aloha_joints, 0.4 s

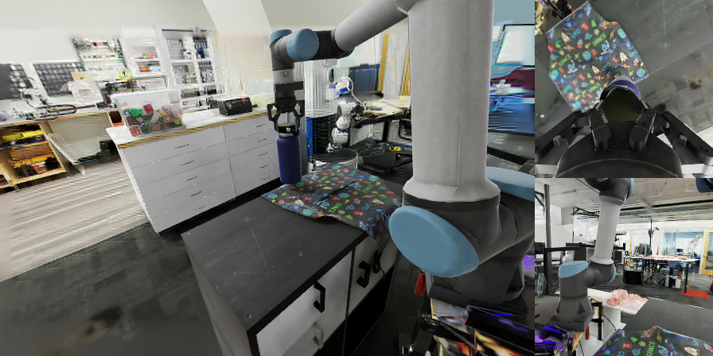R joints -219 -76 91 -103 -90 -166, 532 -257 253, -2 1 -100, 80 61 -1, 66. Camera 185 485 448, 47 -77 -44, -87 -48 -9
[-3.816, -1.332, 1.582, -1.802, -1.576, -2.896, 0.78]

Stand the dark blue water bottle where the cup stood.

[-3.817, -1.342, 1.572, -1.796, -1.578, -2.895, 0.31]
